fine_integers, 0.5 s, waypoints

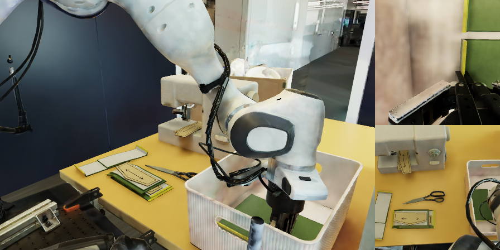R 535 -333 32, -10 -2 -99, 99 13 -10, 4. Camera 73 -566 493, 63 70 -33, 75 -66 0
53501,-33324,3180,-20265,-23093,1212,364

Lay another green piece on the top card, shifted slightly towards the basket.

56163,-32929,11054,-20258,-23079,1231,0
